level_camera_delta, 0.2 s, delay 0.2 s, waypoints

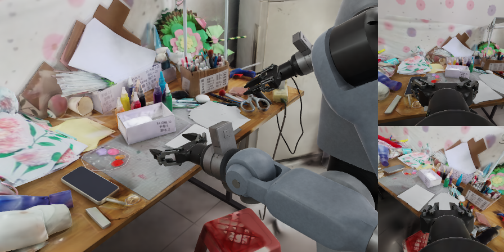R 188 589 1151, -77 58 25, 17 -19 97, 34. L -58 579 836, -61 27 74, 77 0 64, 103. Camera 727, 0 54 84, 100 0 0

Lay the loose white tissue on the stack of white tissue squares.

R494521502505478473499
